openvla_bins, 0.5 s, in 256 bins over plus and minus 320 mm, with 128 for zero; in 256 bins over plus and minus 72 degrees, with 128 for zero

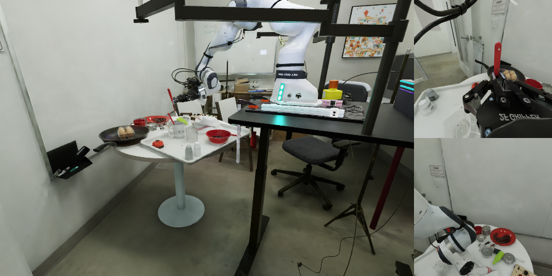R -205 -230 1260, -83 40 -40, -54 -33 78, 12. Camera 473, -1 -94 -35

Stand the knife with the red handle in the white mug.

128 128 128 128 128 128 0
